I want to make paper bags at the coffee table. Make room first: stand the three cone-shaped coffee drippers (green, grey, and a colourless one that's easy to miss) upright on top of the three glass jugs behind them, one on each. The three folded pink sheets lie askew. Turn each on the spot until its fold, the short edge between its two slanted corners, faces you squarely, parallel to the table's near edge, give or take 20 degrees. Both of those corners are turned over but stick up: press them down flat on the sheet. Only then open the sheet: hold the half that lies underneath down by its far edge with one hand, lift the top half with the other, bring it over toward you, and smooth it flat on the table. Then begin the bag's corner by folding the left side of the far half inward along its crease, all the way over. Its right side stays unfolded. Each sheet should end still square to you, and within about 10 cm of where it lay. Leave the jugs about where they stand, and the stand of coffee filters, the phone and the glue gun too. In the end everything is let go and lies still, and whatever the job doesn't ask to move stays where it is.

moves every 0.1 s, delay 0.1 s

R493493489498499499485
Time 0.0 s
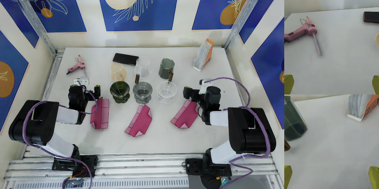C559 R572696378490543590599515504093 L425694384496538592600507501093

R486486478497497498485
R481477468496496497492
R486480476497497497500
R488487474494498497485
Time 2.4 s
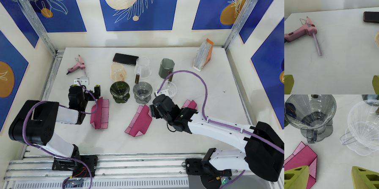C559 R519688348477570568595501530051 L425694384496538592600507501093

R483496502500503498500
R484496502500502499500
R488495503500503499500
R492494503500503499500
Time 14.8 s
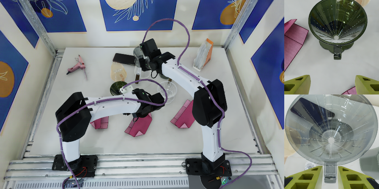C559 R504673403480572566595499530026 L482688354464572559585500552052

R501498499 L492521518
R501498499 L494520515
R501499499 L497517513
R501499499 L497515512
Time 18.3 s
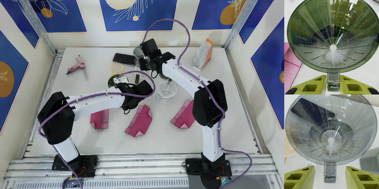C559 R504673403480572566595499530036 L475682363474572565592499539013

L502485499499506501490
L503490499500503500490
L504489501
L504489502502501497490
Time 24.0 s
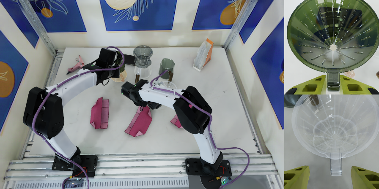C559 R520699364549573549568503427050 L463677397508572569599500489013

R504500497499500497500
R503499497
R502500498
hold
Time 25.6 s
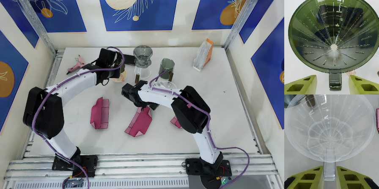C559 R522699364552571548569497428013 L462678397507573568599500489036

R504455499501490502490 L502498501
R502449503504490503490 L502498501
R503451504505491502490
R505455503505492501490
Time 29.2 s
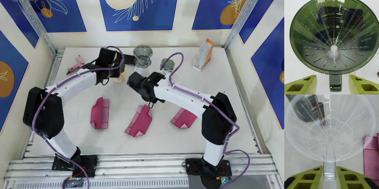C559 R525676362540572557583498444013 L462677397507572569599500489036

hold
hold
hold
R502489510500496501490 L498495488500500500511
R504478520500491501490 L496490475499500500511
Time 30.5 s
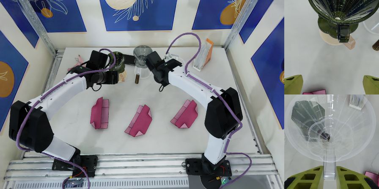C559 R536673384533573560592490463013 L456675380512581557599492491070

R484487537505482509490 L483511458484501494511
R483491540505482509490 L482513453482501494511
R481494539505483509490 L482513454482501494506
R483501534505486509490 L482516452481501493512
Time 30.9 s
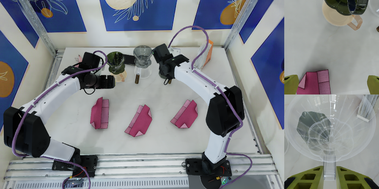C559 R538672392525574563596490474013 L452677372517588545599485494081

R481505526505488509490 L483520450479502492512
R477501520506490510490 L485520454481503494507
R477500515506491510490 L488523455481504493500
R480501511505493510490 L491524458482505493500
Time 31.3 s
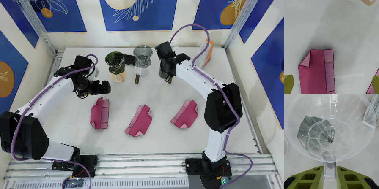C559 R539674398521574564597490479013 L446682362522593530597477500092

R482502510505494510490 L491525459482504493500
R483502508504494509490 L493523463484504494500
R483502508504495509490 L496522468485504494500
R484502507503495509490 L497522471486505495500
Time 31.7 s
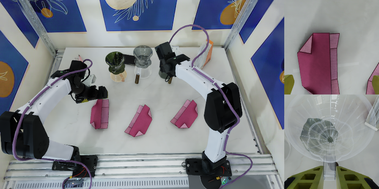C559 R538675399520573565598491480013 L443687356528594518596471503092

R484503506503495509490 L497521473487504496500
R484503506503495509490 L498518474489504496500
R484503506503495509490 L498516475490504497500
R484503506503495509490 L498515476490504497500
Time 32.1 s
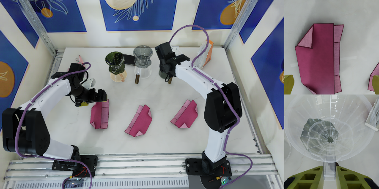C559 R538675399520573566598491480013 L443691353531594512595468504092

R485504505503495509490 L498516476489503497500
R486503504502495508490 L498516475489503497500
R487502502501495507490 L498513476490503497500
R489502499499495505490 L499510478492503498500
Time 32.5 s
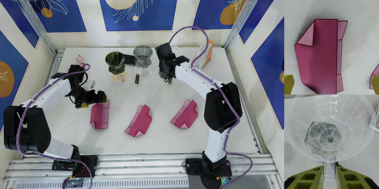C559 R536675401517571568598495481013 L442693352533594508594467505092

R492502498499496504490 L500508479493503498500
R495499498499498502490 L500508479493503498500
R498498497 L500508480493503498500
R499498497 L500507480493503499500
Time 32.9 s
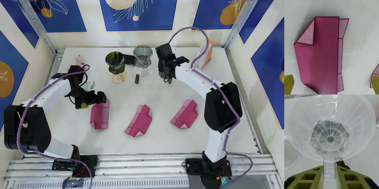C559 R534676401512572569599499484013 L442694351533594507594466505092

R500498497 L500505483494502499500
R500498497 L500503489496501499500
R500498497 L500501494
R500498497 L500500498
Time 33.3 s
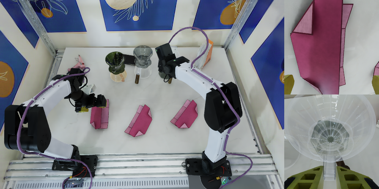C559 R534676401512572569599499484013 L442696347534594501594466505092

R501498498 L500499499
R501498498
R501498498
R501498498
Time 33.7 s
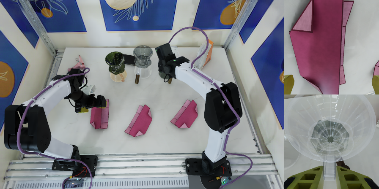C559 R534676401512572569599499484013 L442696346535594500594465505092

R501499499
hold
hold
hold
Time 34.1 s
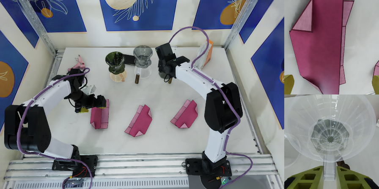C559 R534676400512572568599499484013 L442696346535594500594465505092

R500500500500500500524
R500500500500500500524
R500499501501500500520
R499498502
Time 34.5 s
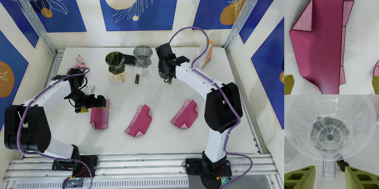C559 R534677400512574567599498484035 L442696346535594500594465505092

R500497503
R500497503
R500497503
R498491489502501501509
R497486476501501501509
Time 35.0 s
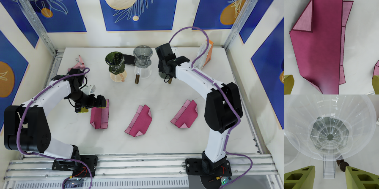C559 R534676399512573567599498485038 L442696346535594501594465505092

R498486471501501501505
R506495464496504503510
R516510459490508505510
R518520466488508504505
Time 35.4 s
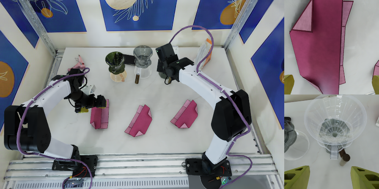C559 R533668392507571570599504486051 L442696346535594501594465505092

R520524463485508506511
R522525460484509509511
R524525459484509509506
R524523456483509511511
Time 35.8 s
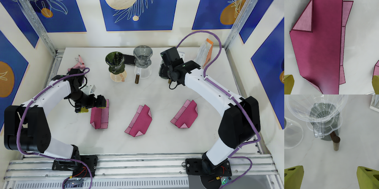C559 R538670383507577563597509479064 L442696346535594501594465505092

R522522455482509512511
R520524456482508511506
R520526454481509511518
R520528451480509512518
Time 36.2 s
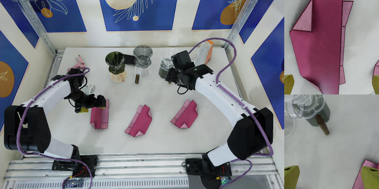C559 R544671372502583555594517471079 L442696346535594501594465505092

R519527455481508511509
R518530455481509512500
R516534454480509513500
R512533459481508512500
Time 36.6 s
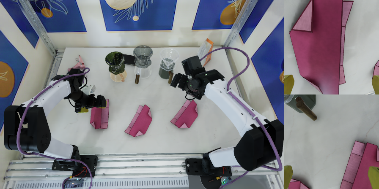C559 R551675362496589546589523461091 L442696346535594501594465505092

R510537460481508512500
R507539464482507513500
R507540464482507512500
R503529475486505509500
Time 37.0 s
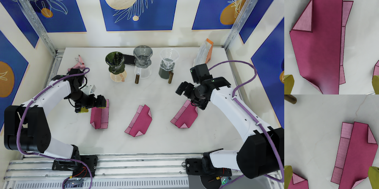C559 R556683352490594534583527452091 L442696346535594501594465505092

R500524480489504509500
R499522482490504508500
R501525481489505508500
R500522484490505507500
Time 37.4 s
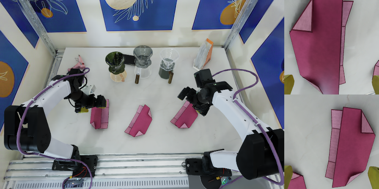C559 R557689347485595527580528447091 L442696346535594501594465505092

R500519486492504507500
R500518487492504506500
R500518487492504506500
R499517487492503505500
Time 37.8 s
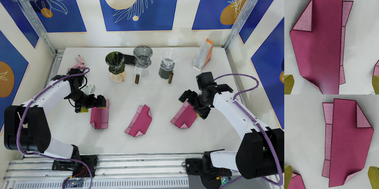C559 R558692345481595524577529444091 L442696346535594501594465505092

R499518487492503505500
R499516488492503505500
R499514489493503504500
R499512490494502503500
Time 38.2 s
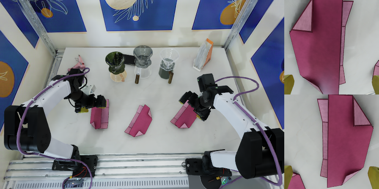C559 R558694344479595523576530442091 L442696346535594501594465505092

R498512490493502503500
R498511490493502503500
R499511490493502503500
R499511491494502502500
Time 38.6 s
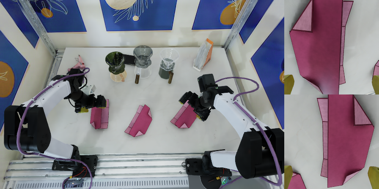C559 R558694344478595522575531442091 L442696346535594501594465505092

R500509492495501501500
R499507495496501500500
R500504497
R500502498
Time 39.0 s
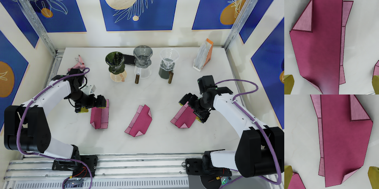C559 R558696342477595519574530439091 L442696346535594501594465505092

R500501498
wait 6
R501510504 L498510505
R502518509 L497520509
R502517508 L497520509
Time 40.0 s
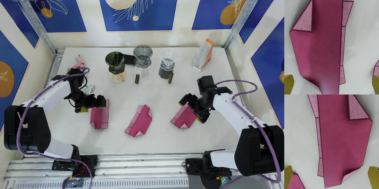C559 R558698341477596517573528438091 L442696346535594501594465505092

R502517511 L497525508
R503514512505499500500 L497525507
R504516512505499500500 L497526505
R503512511505499500500 L498521505
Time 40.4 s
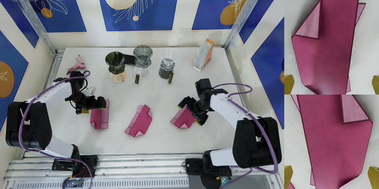C559 R558705341478597513573525437091 L441702347535594501594465507092

R503508510506498501500 L498518505
R503505508506498501500 L497515504
R503505506506498501500 L497515502
R502505505505498501500 L497515500
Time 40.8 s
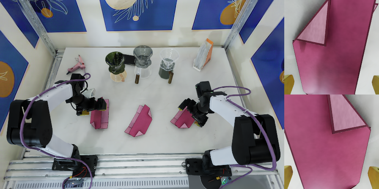C559 R559709340478597514573525437091 L440705347535594501593465508092

R501504505505498501500 L497515500
R502503506506498501500 L497515499
R501502506506498501500 L497513500
R501502506506498501500 L499511501500503500500
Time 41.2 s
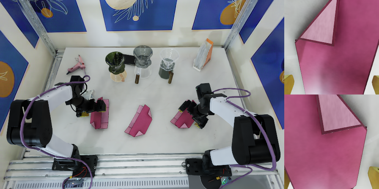C559 R560710339478597514573526437091 L439707346535594502593465508092

R501503506505498500500 L499509502
R501503506504498500500 L499508502
R501503506504498500500 L499508501
R501503506504498500500 L500508501
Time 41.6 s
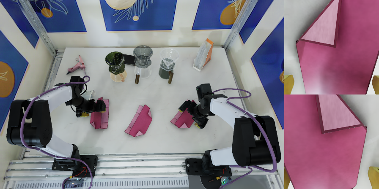C559 R560710339478596514573526437091 L439708346535594502593465507092

R501503506504498500500 L500507501
R501503506504498500500 L500505500
R501503506504498500500 L500504500
R503504501504498500500 L497505500
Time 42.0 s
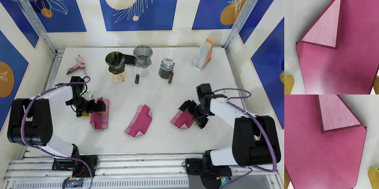C559 R560710339478596514573526437091 L439709346535594501594465506092

R505505496504498500500 L493505500
R505505496504498500495 L493505500499501500495
R505506497503498499495 L495506499499501501495
R504506497501498499495 L497506499499501502495
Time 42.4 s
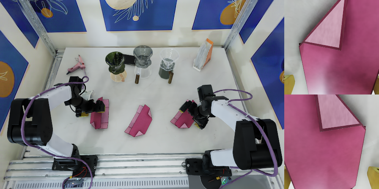C559 R560710339476596517573529438088 L438709347536593502593464506089

R503506498501498499495 L498505499499501502495
R503505498501498499495 L498505499499501501495
R502505499501498499495 L498505499499501501495
R502505499501498499495 L499504499499501501495
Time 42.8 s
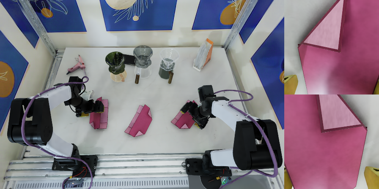C559 R561710339477596517572529437082 L437709347535594502593465506082

R502504500501498499495 L500504498499501501495
R502504500501498499495 L500503498499500500495
R502504500501498499495 L501503499499500500495
R502504500501498499495 L501503498499500500495
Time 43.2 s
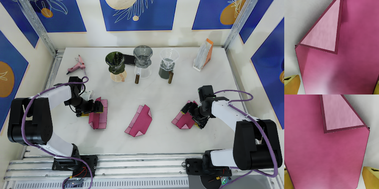C559 R561710338477596517572529437077 L437709347535594502594465505077

R502504500501498499495 L501503498499500500495
R502504500501498499509 L501503498499500500509
R502497498501499499500 L500495498499498500500
R502490496501501499500 L500488497499495500500
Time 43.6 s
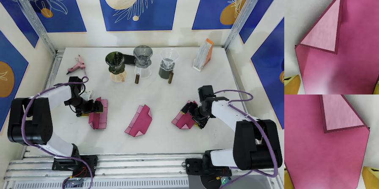C559 R561710338477596517573529437077 L437709347535594502594465505077

R501490498501506499500 L500488499499487500500
R500489502502510499500 L499488501499480500500
R500491504502514499500 L499489500500474500500
R500493503502515499500 L498490501501471501500
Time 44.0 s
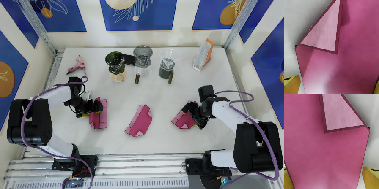C559 R560709338477596518569529434077 L437709346535594503593465514077

R501494503502517498500 L498490502502470501500
R502493504502518498500 L498490505503469501500
R502493506503518498500 L498491505503469501500
R502492508504518498500 L499491506503469501500
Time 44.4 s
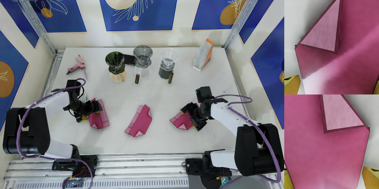C559 R559710337479596518560527424077 L436709344533594510586466539077

R502492508505518497500 L500491506503469501500
R502492510505519497500 L499491506503469501500
R503492511505519497500 L498491506503469502500
R503492512505519497500 L498492506503469502500
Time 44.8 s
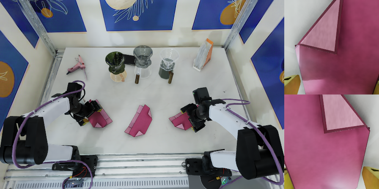C559 R558710336483597519548525416077 L436709343528594517573467561077

R503492512505519497500 L499492506502469503500
R502493512504519497500 L498493506502468503500
R503493513504519497500 L498493507501468504500
R503493513503519496500 L498493507501468504500
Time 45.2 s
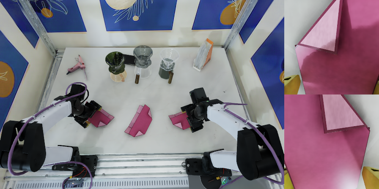C559 R558710336488597520535523409077 L437709343521596521556471578077

R502493514502518496500 L498493507500468504500
R502493515502518496500 L497493508500467504500
R502492516502518497500 L497493509499467503500
R502492516502518497500 L498493510499467503500
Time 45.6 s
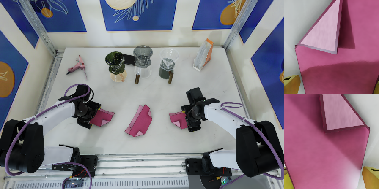C559 R557711337492598519521520404077 L437710342512597521534476591077

R502494516502517497500 L500493512499468503500
R501496515501517497500 L501495510499469503500
R502496513502513497500 L500495508499476503500
R501495511502509497500 L500494505500483502500
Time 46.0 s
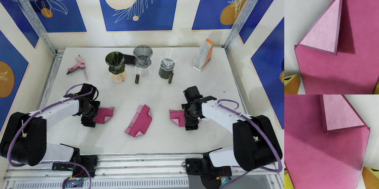C559 R557711339496598518508518402077 L438711344504598520510479597077

R501494509503506498500 L499494503501489501500
R501494509503504498500 L500494502501493501500
R501494509503503498500 L500494502501495502500
R501494509503502498500 L500494502501496502500
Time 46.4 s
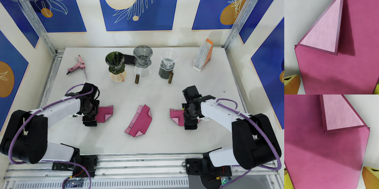C559 R557711339498598518503518402077 L437711345502598520501480598077

R501494508503502498500 L500494502501497502500
R501495507502501499500 L499494502
R501497504 L499495501
R501498502 L499497500
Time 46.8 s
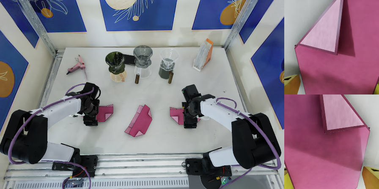C559 R557710341499598520501520402077 L438710345501598521498479598077

L499498500
hold
L500498501
hold
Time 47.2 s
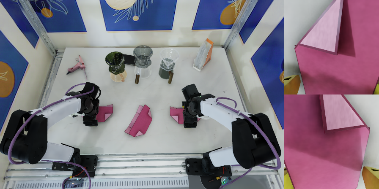C559 R557710341499598520501520402077 L437710345500598520498480598077

hold
hold
hold
hold
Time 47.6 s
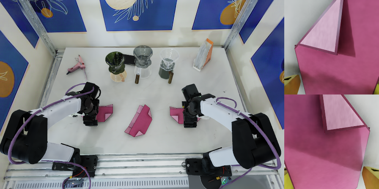C559 R557710341499598521501521402077 L437710345500598520498480598077

hold
hold
hold
hold
hold
